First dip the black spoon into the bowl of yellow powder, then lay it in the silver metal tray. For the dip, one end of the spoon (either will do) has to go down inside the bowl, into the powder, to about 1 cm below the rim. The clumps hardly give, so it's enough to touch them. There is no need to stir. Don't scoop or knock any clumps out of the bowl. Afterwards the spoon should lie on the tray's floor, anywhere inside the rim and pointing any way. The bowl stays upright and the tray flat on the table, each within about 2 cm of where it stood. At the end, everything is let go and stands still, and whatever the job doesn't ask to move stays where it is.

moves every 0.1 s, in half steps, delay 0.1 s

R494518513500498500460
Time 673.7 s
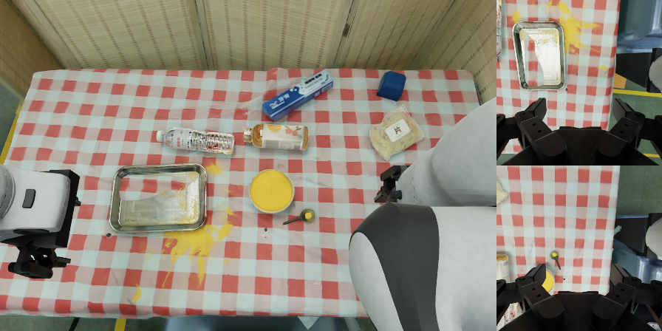C568 R554636277500600498500498400085e555551160 L427634275500600501502501400085e430552156

R487536523501498503460
R477570542501492510460
R465602556498486518460
R457626562495480523469
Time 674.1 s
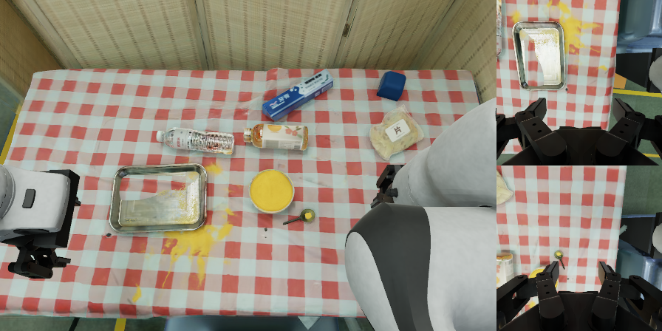C568 R553639280498600502501502400047e555550163 L427634275500600501502501400085e430552156

R454636566492478526478
R456640564494476527493
R455638561494476527500
R457638555494476527500
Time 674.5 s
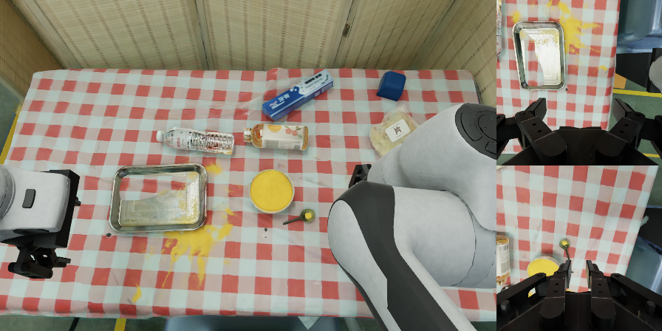C568 R546657289486599501512503401021e557545180 L427634275500600501502501400085e430552156

R457636551495476526500
R458636546498478525500
R457638544499478523500
R461630534498482518500
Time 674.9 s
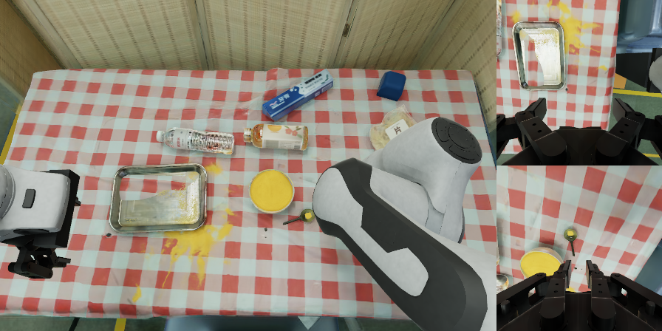C568 R539675294472596498522505403021e557544201 L427634275500600501502501400085e430552156

R466622526498486511500
R474596521497492505500
R479576517499494502500
R486548515
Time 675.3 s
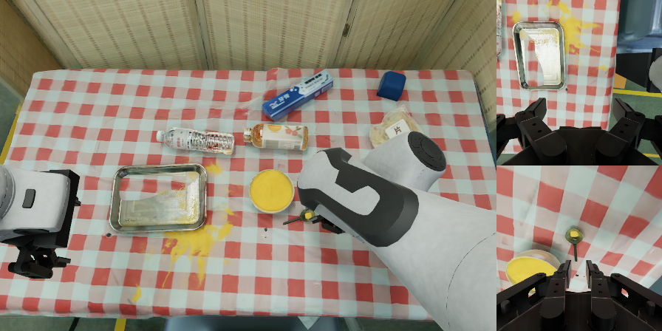C568 R534690296466594496528505404021e552547218 L427634275500600501502501400085e430552156

R490528512
R495514508
R496510507
R497510505
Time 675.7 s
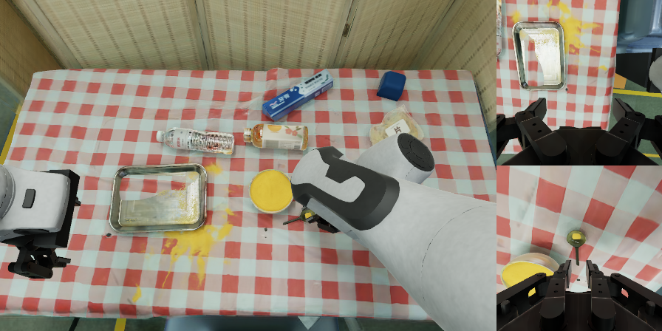C568 R533694298466594495529506404021e551549223 L427634275500600501502501400085e430552156

R498512503
R499510502
R499508502
hold
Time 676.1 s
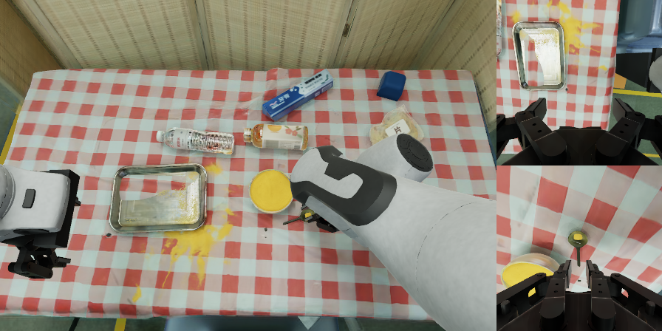C568 R533695298466594495529506405021e550549224 L427634275500600501502501400085e430552156

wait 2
R501496498
R501496498
R501496498
R501496498
R501496498
R501496498
R501496498
R495512497
R489528495
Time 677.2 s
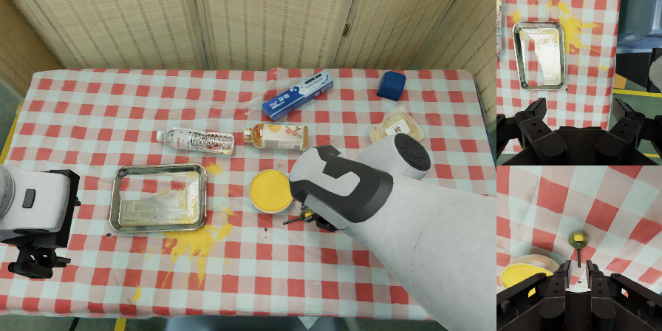C568 R533696298466594495529506405021e550549225 L427634275500600501502501400085e430552156

R484544495
R485554490
R488558490
R494546494
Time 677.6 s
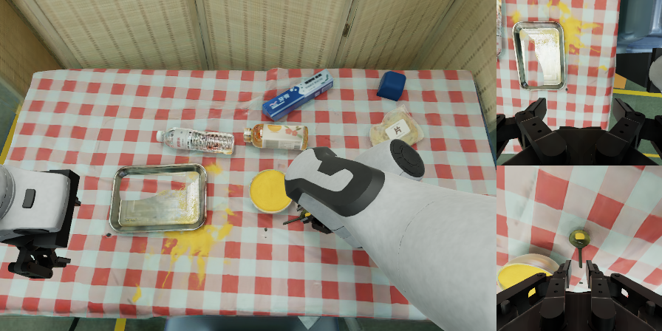C568 R530699298465593496529507404021e549551228 L427634275500600501502501400085e430552156

R496538499
R494530506
R493526507
R493522507
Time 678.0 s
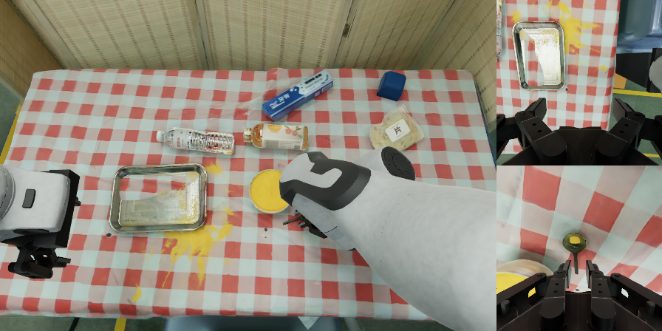C568 R530703297465594496529506404021e547552231 L427634275500600501502501400085e430552156

R494524506
R494526506
R495524504
R495524504
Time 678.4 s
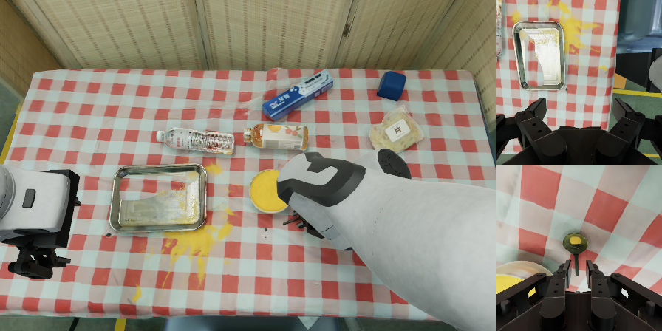C568 R529705297465594496529506404021e547553233 L427634275500600501502501400085e430552156

R497520505
R497518505
R498514506
R498512506
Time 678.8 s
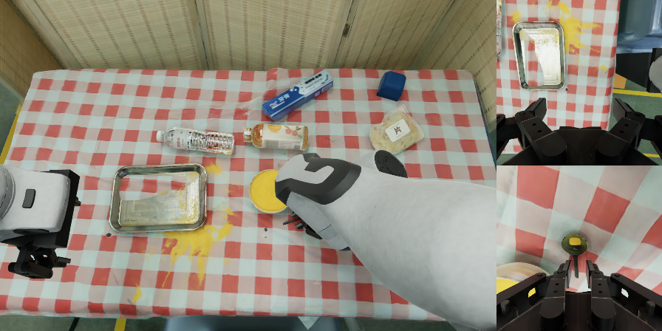C568 R528707296465594496529506404021e546554234 L427634275500600501502501400085e430552156

R498512506
R499512504
R499512504
R501510503
R501506503
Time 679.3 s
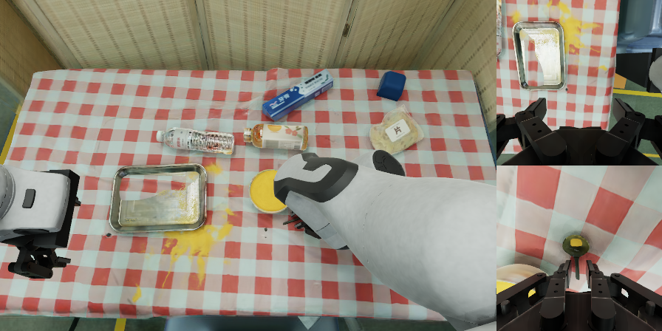C568 R528708297466594495529506405021e546555235 L427634275500600501502501400085e430552156

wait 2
R500496500
R501496498
R501496498
R501496498
R501496498
R501496498
R501496498
R499496497500498500479
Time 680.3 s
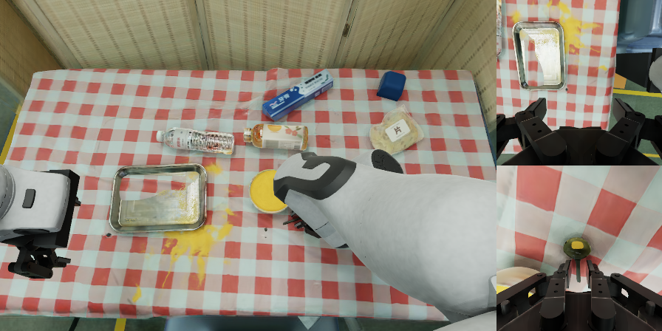C568 R528709297466594495529506404021e546555236 L427634275500600501502501400085e430552156

R499496497500498500479
R499496497500498500480
R499496497500500500494
R499496497500500500494
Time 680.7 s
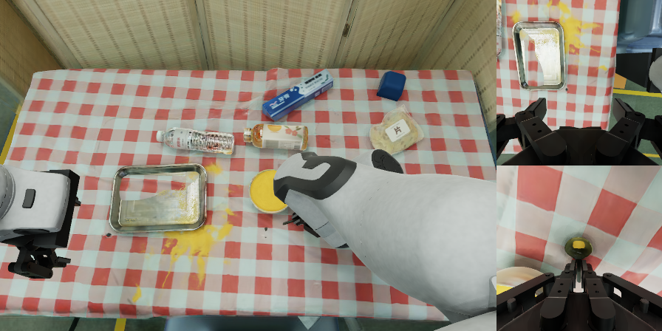C568 R528709297466594495529506405006e546555236 L427634275500600501502501400085e430552156

R499496497500500500494
hold
hold
hold
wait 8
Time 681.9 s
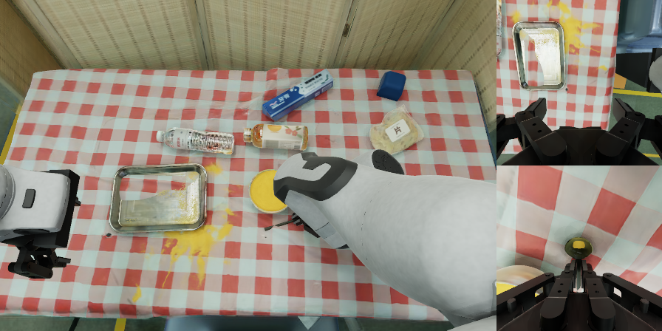C568 R528708297466594495529506405006e546555236 L427634275500600501502501400085e430552156

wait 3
R502486501
R503472502
R502438504497500505494
R502410504493502510494
R495390508489502524494
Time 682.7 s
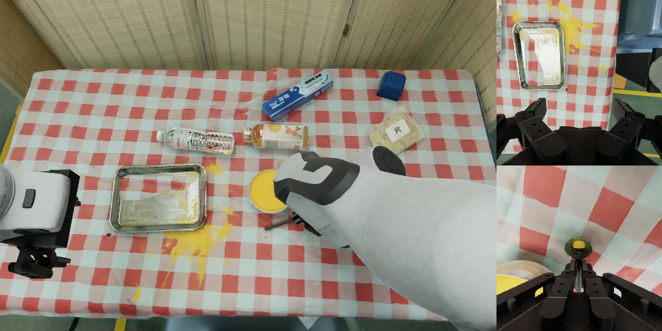C568 R528705298465594494531506405006e547553233 L427634275500600501502501400085e430552156

R488380511487500534494
R470390524483500541494
R457406536480498545494
R435444551479496543494
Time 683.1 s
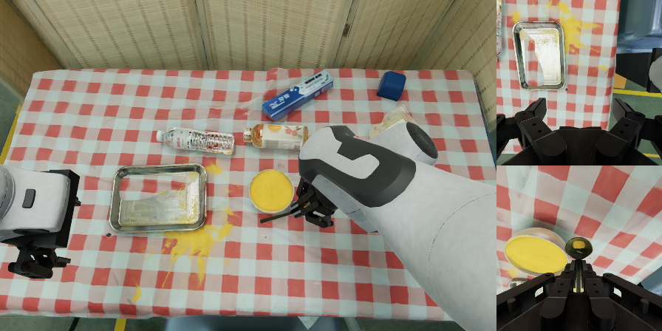C568 R524687298450585488531505405006e552549224 L427634275500600501502501400085e430552156

R417476560478494545494
R405512569476494547494
R398540574477494550494
R419568569481494540494
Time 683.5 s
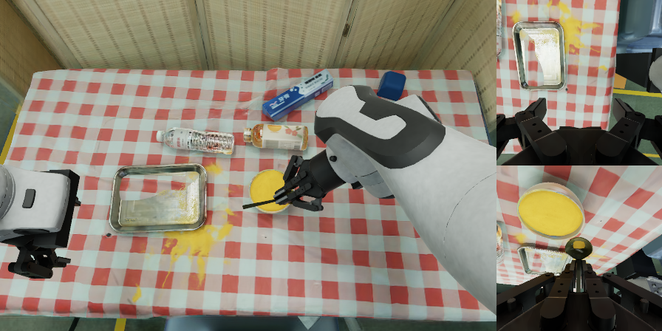C568 R513677302432570478532502405006e552551229 L427634275500600501502501400085e430552156

R444584559485496533494
R468586546491498521494
R483576537496500514494
R490560529498500511494
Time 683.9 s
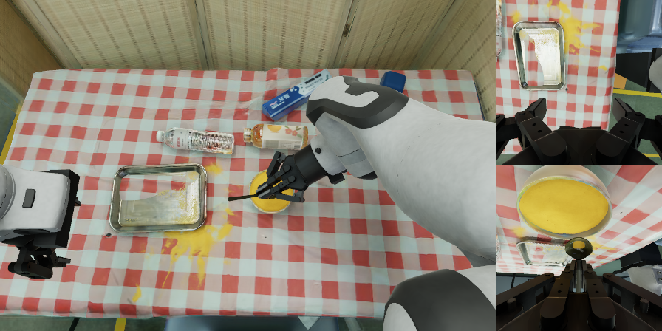C568 R505686307425559471535498406006e551560244 L427634275500600501502501400085e430552156

R491546525501500510494
R489536524502502508494
R490532522502502508494
R490530522501502506494
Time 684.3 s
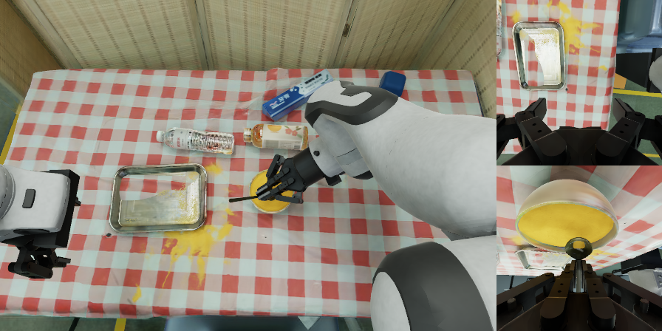C568 R505691308424558470535498406006e551563248 L427634275500600501502501400085e430552156

R490530522501502506494
R490528522501502506494
R490526522501502506494
R493526522501502506494
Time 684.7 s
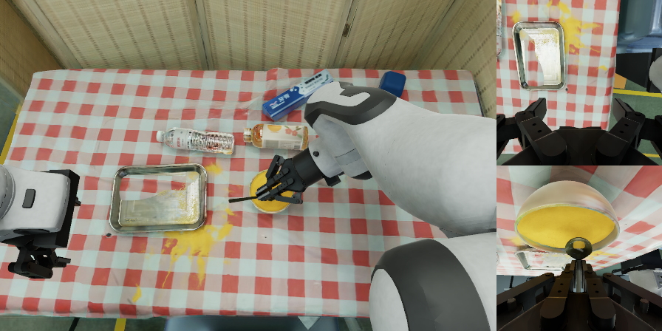C568 R505691308424558470535498406006e551564249 L427634275500600501502501400085e430552156

R493524522501502506494
R495524518
R497520512
R497512505
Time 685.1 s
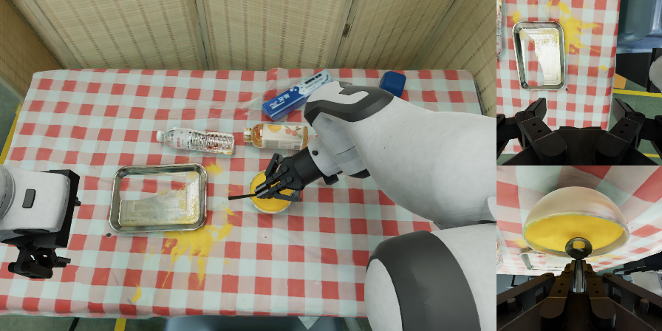C568 R504693310423556471535499406006e551566251 L427634275500600501502501400085e430552156

R499504502
R501504498
R502504497
R502504497
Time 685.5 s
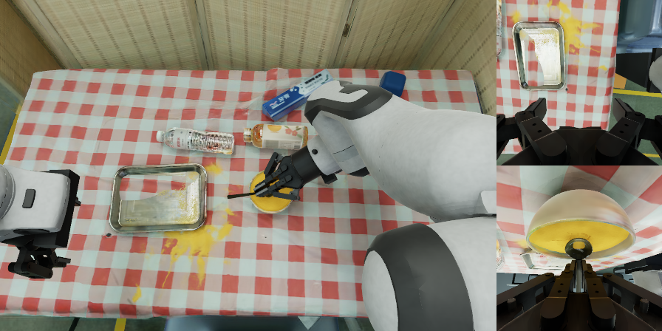C568 R504694311422555471535500406006e550567252 L427634275500600501502501400085e430552156

R502504497
R502504497
R502504497
R502504497
R502504497
R502504497
R497488498
R492470497502500497494
R455450499507500483494
R419430499511500472494
R378428496514500461494
R353428487514500454494
R349442482515498452494
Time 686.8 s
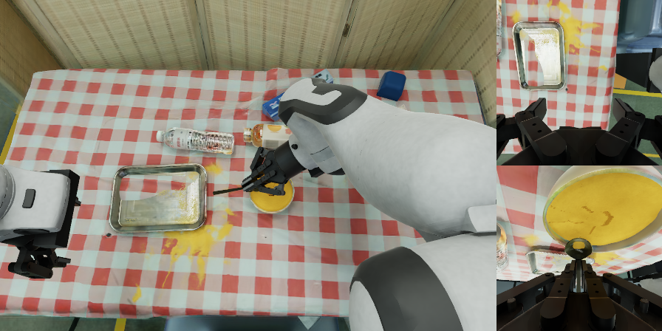C568 R493692314429566475534501406006e545564248 L427634275500600501502501400085e430552156

R356458482515500452494
R366472486515502452494
R372484495514502454494
R371490504513502458494
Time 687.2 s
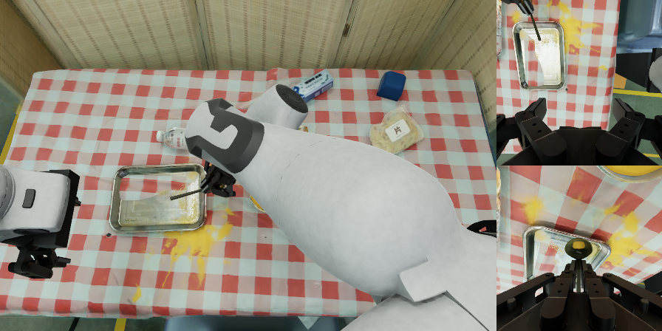C568 R470689312449584481536501407006e534561240 L427634275500600501502501400085e430552156

R365496512514504461494
R371512518508504474494
R380528522505504484494
R421548525501504491494
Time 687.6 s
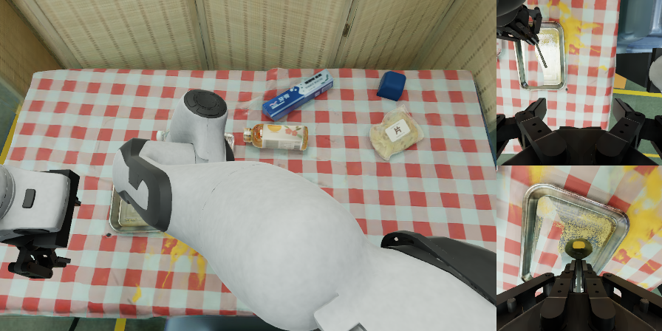C568 R449690309464592486536500407006e524564238 L427634275500600501502501400085e430552156

R460564529502506494494
R489562528501506496494
R501552524499506497494
R500534519
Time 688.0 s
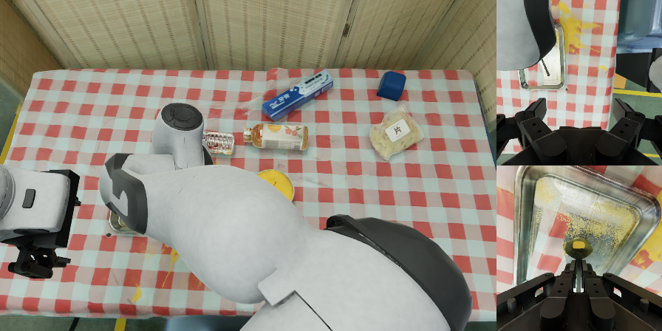C568 R443702311467593487536500407006e517571243 L427634275500600501502501400085e430552156

R496518517
R493504514
R490496512
R491494511
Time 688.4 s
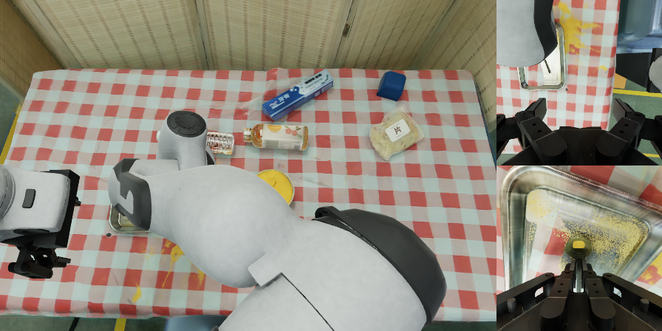C568 R445708311468594487534499406006e515575245 L427634275500600501502501400085e430552156

R491496511
R491496511
R491496511
R491496511
R491496511
R492496509
R493498507
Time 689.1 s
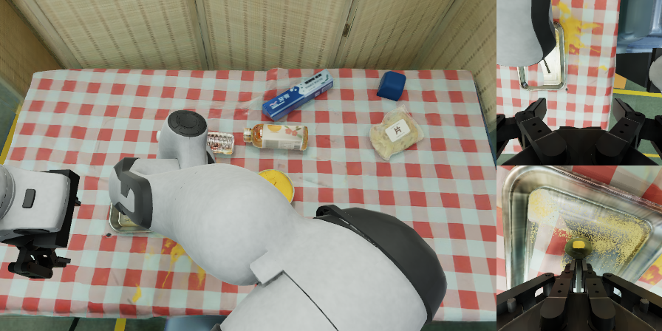C568 R444708312467594487534499406006e515575246 L427634275500600501502501400085e430552156

R495498504
R497498501
hold
hold
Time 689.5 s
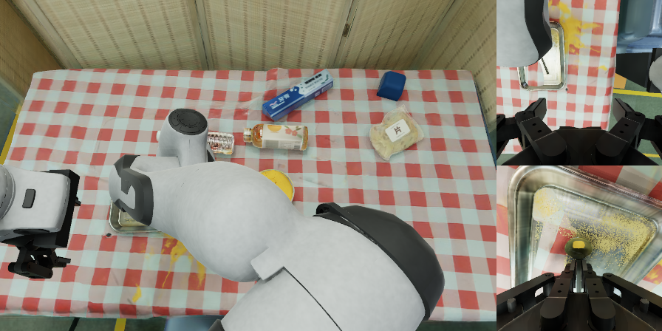C568 R444708313466593488534500406006e515576246 L427634275500600501502501400085e430552156

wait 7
R499498497500498500529
R501498498500498500529
R501498498500500500529
R501496498500500500517
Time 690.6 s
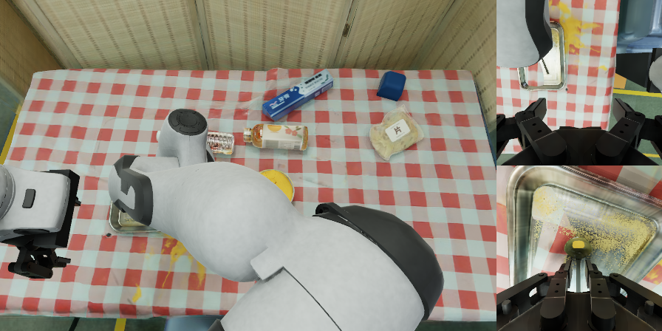C568 R443708313466593487535500406025e515576246 L427634275500600501502501400085e430552156

R502496501
R502494501
R502494501
R502494501
R502496501
R502496501
R502494501
R502496501
R502490501
R502486501
R508462503
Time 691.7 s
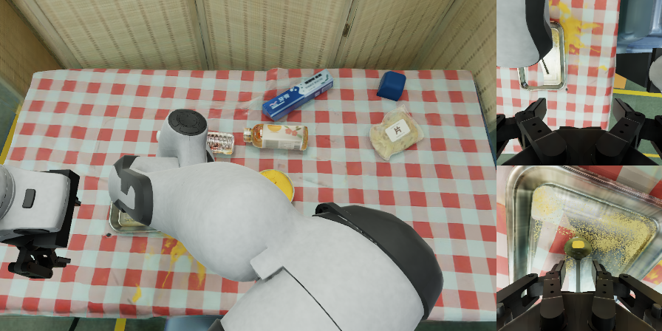C568 R443708313466593487535500406035e515576247 L427634275500600501502501400085e430552156

R514442504
R526418505
R536404504
R540408500
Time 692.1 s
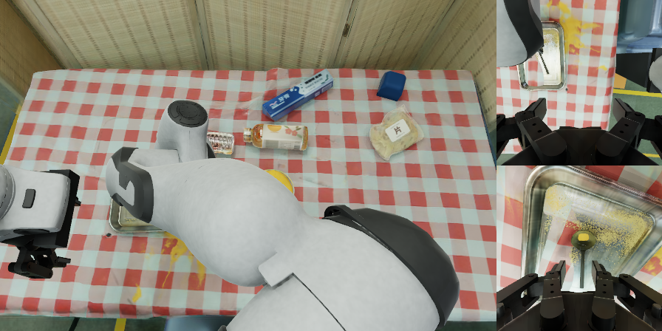C568 R443701315464593488535501406035e517573245 L427634275500600501502501400085e430552156

R544422495499500494500
R537452488498500492500
R527480484498500492500
R521498483498502492500
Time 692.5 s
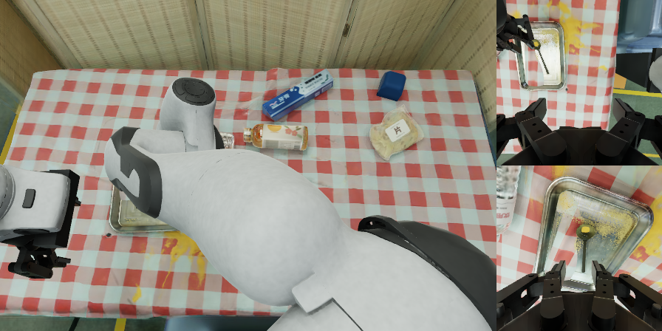C568 R447689317463592488535502406035e522567241 L427634275500600501502501400085e430552156

R517508485498502492500
R516508487498502492500
R514504490500502493500
R510500492500502493500
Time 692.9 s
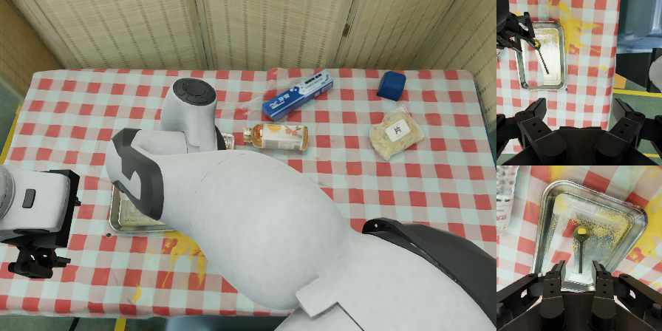C568 R448689316465593487536501407035e522566241 L427634275500600501502501400085e430552156

R506498494
R502496497
R499496497
R498498496
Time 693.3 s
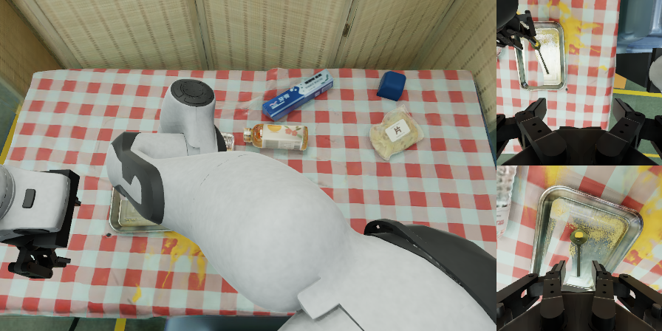C568 R449689315467593487535500406035e522566240 L427634275500600501502501400085e430552156

hold
hold
hold
hold
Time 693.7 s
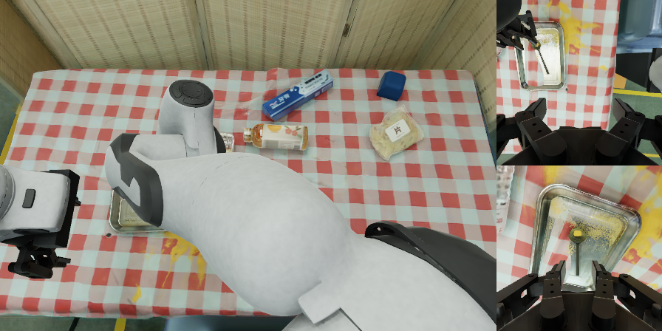C568 R449689314467593487535499406035e522565240 L427634275500600501502501400085e430552156

R499502504
R501500506
R499500504
R499500504
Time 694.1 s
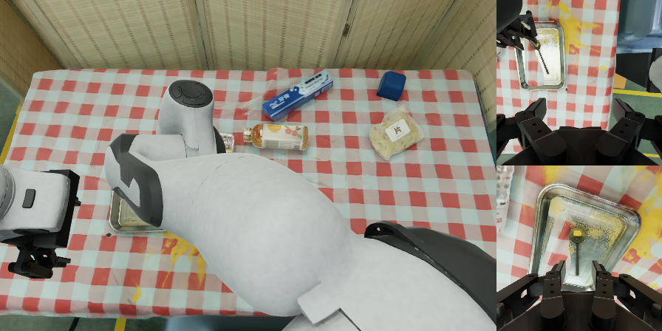C568 R449689314467594487535499406035e522565240 L427634275500600501502501400085e430552156

hold
hold
hold
hold
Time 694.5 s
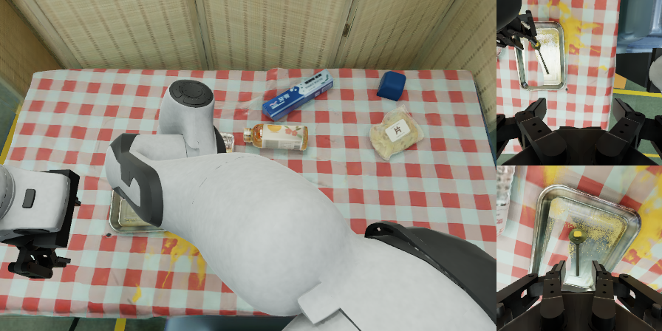C568 R449689315467594487535499406035e522565240 L427634275500600501502501400085e430552156

hold
hold
hold
hold
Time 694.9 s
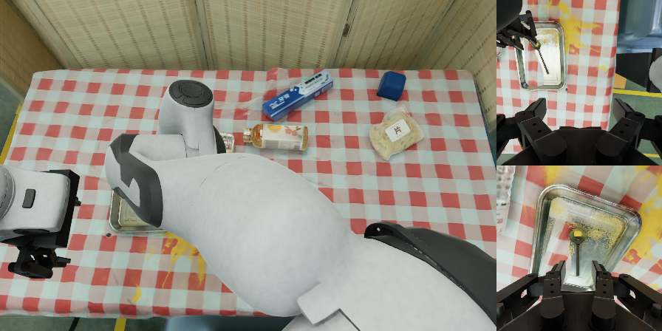C568 R449689315467594487535500406035e522565240 L427634275500600501502501400085e430552156

done
